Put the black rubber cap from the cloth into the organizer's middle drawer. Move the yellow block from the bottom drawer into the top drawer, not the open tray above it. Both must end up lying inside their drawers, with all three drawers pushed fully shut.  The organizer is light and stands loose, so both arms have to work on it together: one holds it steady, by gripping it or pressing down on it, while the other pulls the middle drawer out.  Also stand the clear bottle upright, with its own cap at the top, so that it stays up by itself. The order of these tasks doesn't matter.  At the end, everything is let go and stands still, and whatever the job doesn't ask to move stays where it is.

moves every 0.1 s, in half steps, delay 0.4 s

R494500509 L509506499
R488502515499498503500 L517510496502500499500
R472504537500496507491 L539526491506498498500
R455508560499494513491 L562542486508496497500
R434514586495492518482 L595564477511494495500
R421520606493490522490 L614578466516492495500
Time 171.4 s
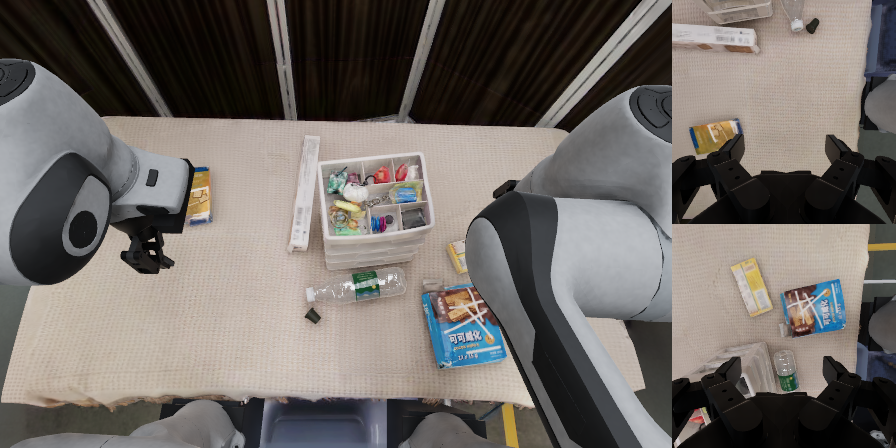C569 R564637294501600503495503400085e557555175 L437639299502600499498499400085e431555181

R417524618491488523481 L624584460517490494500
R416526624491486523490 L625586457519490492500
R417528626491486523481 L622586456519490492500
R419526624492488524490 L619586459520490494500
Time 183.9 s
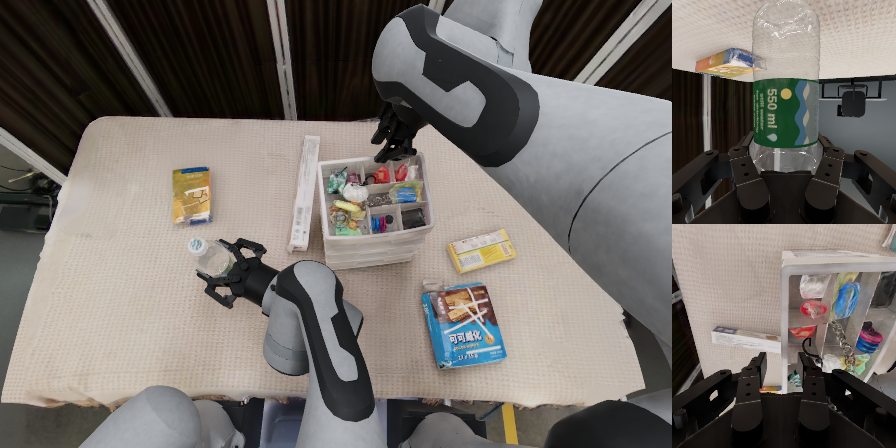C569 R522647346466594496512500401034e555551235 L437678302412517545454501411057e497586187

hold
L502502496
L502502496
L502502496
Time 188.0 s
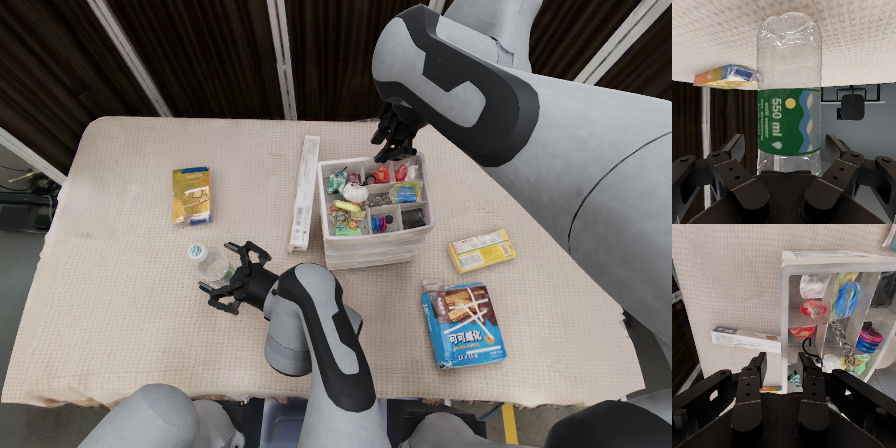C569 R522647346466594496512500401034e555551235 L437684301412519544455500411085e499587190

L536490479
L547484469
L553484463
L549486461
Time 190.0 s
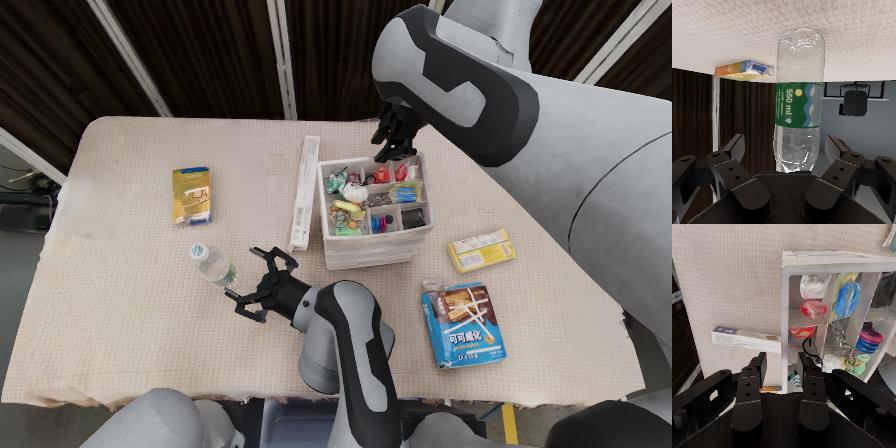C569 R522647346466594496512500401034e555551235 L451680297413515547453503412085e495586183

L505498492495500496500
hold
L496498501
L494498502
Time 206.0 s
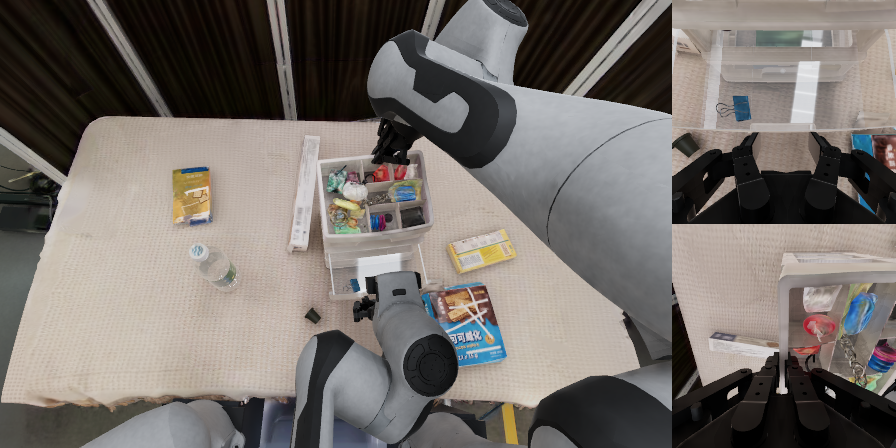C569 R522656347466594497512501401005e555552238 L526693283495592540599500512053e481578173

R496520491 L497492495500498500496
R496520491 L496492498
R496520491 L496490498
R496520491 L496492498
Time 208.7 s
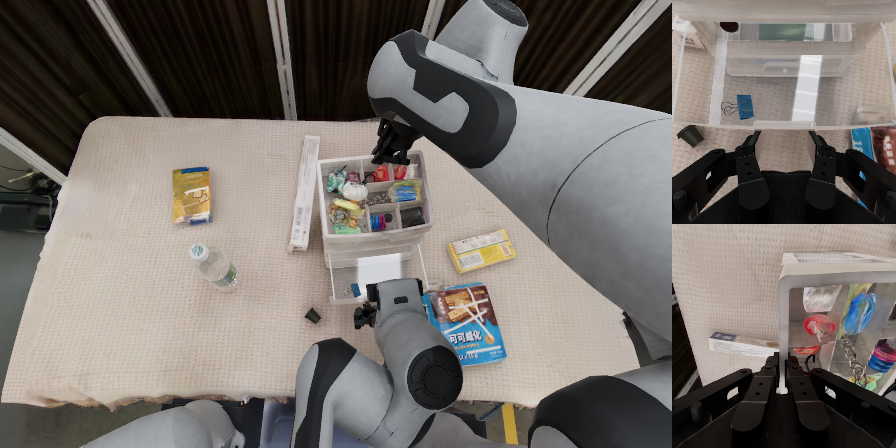C569 R522656347466594497512501401005e555552238 L526692279494592538599501513042e477579168

R497520492 L441434486472480487500
R497520492 L427430490469474485500
R497520492 L412446497466470484500
R497520492 L403466501466468484500
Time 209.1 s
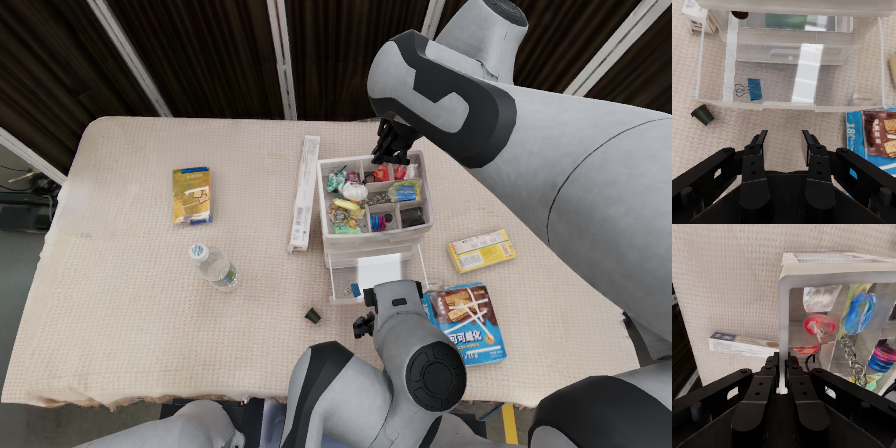C569 R522656347466594497512501401005e555552238 L524683274497596529598498518036e469576165

R497520492 L395490507465468482507
R497520492 L388508508465466482507
R497520492 L389516510464468481511
R497520492 L392520510463468479500
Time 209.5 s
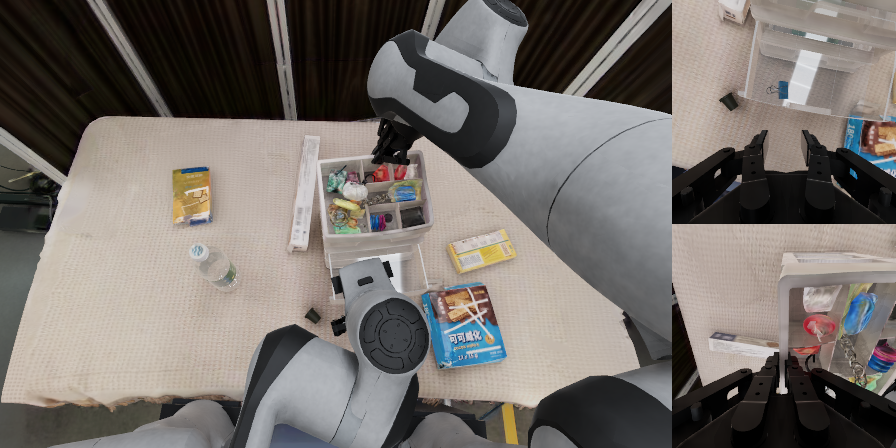C569 R522656347466594497512501401005e555552238 L513673274503599516594492534036e461571165

R497520492 L402524511464470478507
R497520492 L413524513466472477500
R497520492 L437538513470474479505
R497520492 L456552509471478481500
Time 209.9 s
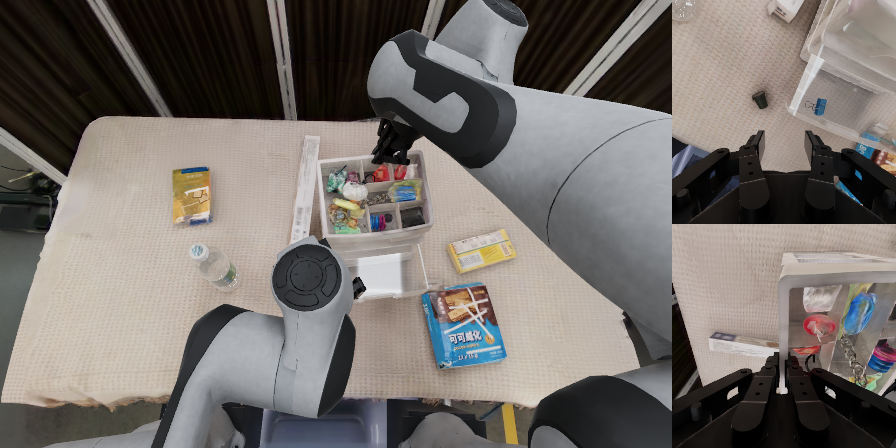C569 R522656347466594497512501401005e555552238 L496673276509600502585491552047e459567169

R497520492 L483576504474482481500
R497520492 L502594503477484484500e497432669
R497520492 L516606502481488486500e484432689
R497520492 L523610499481490486500
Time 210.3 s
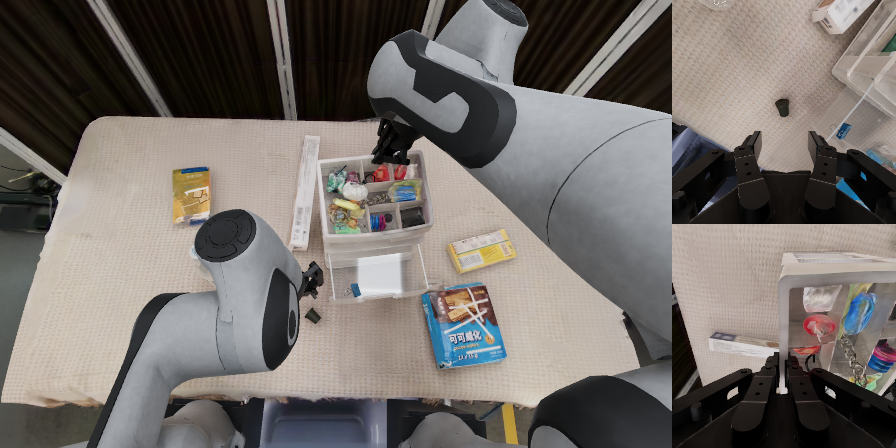C569 R522656347466594497512501401005e555552238 L484677278518598492574492567052e460561178

R497520492 L526586500484494487500
R497520492 L528564503486496485500
R497520492 L529536508491498487500
R497520492 L524518511495500489500
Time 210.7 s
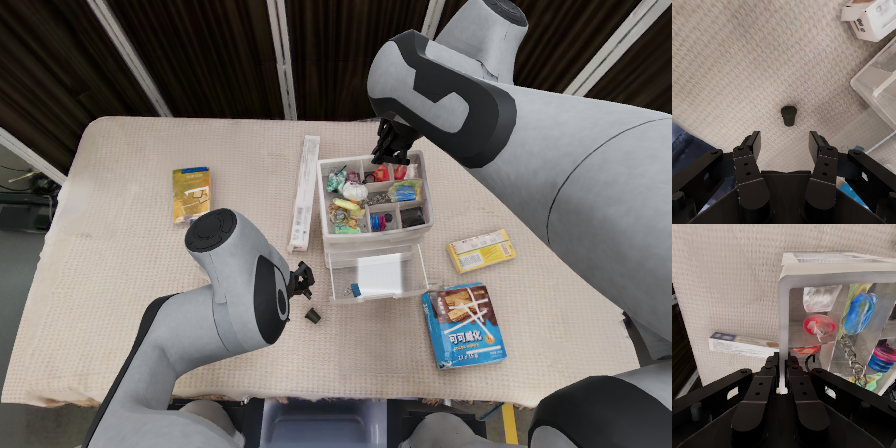C569 R522656347466594497512501401005e555552238 L483690278523596486567494574052e460555195

R497520492 L517506511497502492500
R497520492 L512502511499504496500
R497520492 L508502512499504496500
R497520492 L507502510
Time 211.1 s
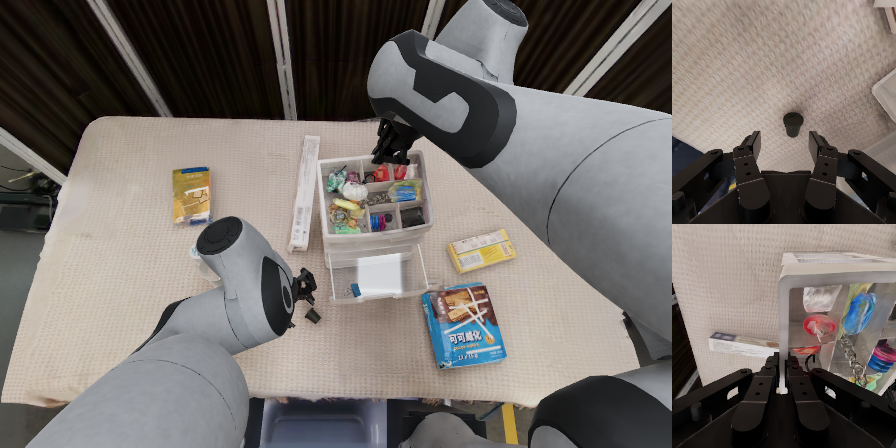C569 R522656347466594497512501401005e555552238 L485697277527595482564496576052e457550211

R497520492 L505502508
R497520492 L503504505
R497520492 L501504502
R497520492
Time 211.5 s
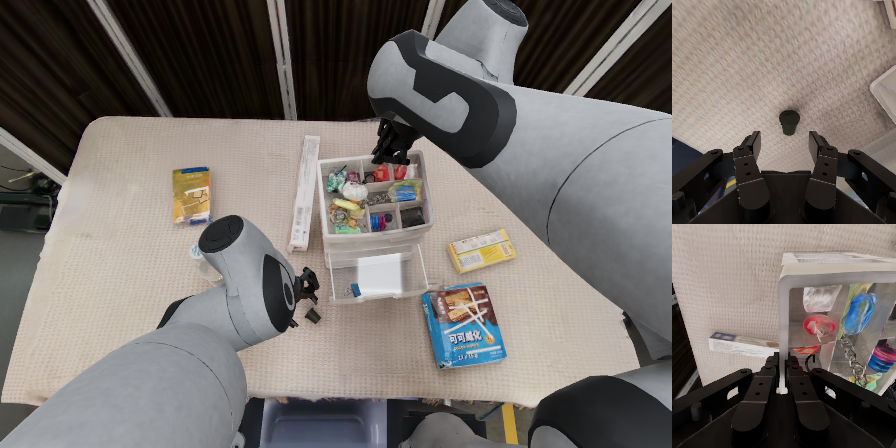C569 R522656347466594497512501401005e555552238 L486697278528594482565495576052e456550214

R497520492
R497520492
R497520492
R497520492
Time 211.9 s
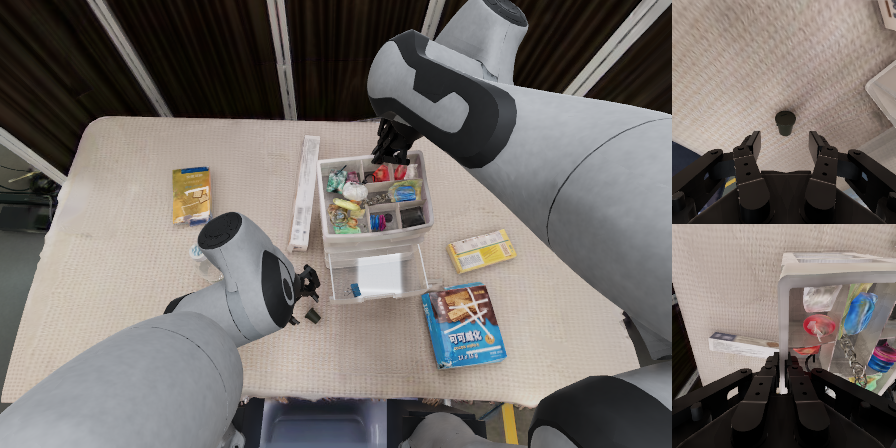C569 R522656347466594497512501401005e555552238 L486698279530594481565495576052e455549217

R497520492
R497520492 L500502500
R497520492 L500506500
R497520492 L503518498
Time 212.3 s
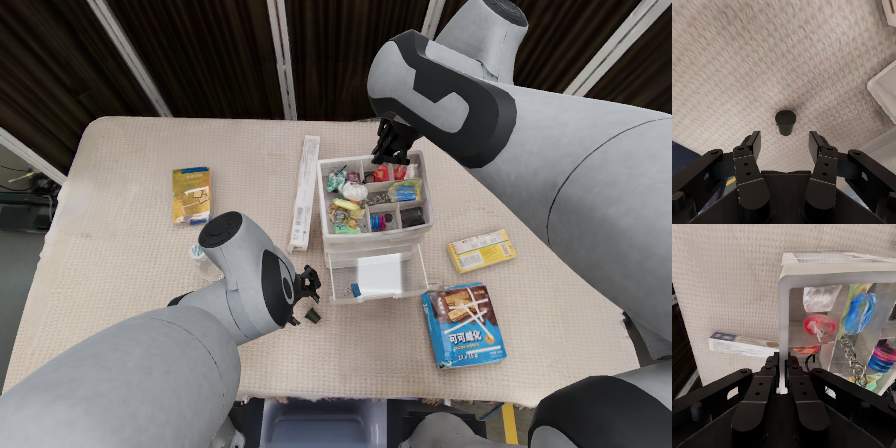C569 R522656347466594497512501401005e555552238 L486698279530593481566495575052e454549219

R497520492 L507528493
R497520492 L512538490
R497520492 L515542486496496498500
R497520492 L515542483496494498500
R497520492 L513532484493494497500
R497520492 L510528482493494497500
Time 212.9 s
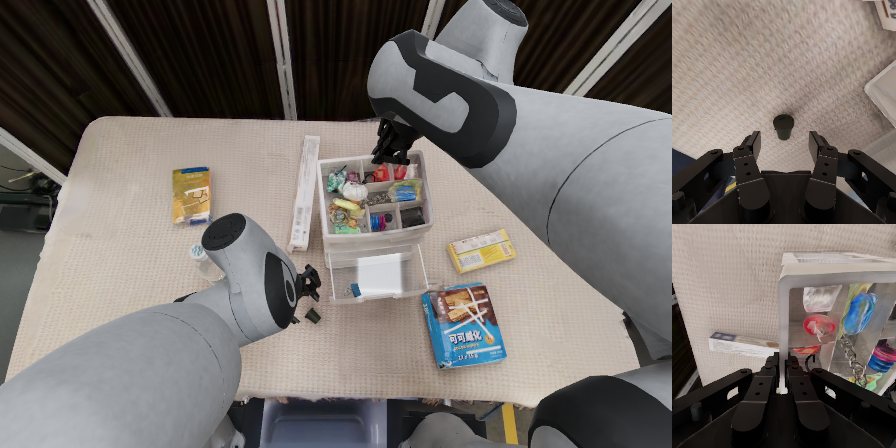C569 R522656347466594497512501401005e555552238 L487700280528595483567494574052e451549223

R497520492 L506524484494494499500
R497520492 L504524488496494501500
R497520492 L501524487496494501500
R497520492 L500524486496494501500
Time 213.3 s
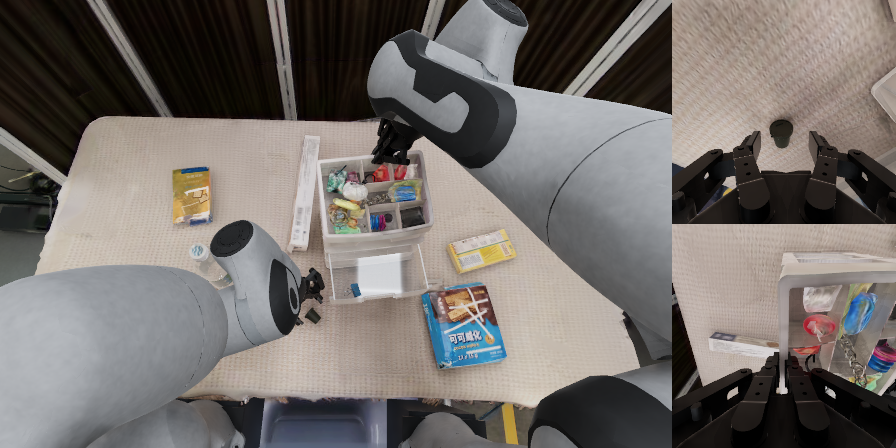C569 R522656347466594497512501401005e555552238 L489705279529594482567493574052e445550235

R497520492 L502522484496494501500
R497520492 L501518483497494502500
R497520492 L499514484497496502500
R497520492 L497510485498496504500
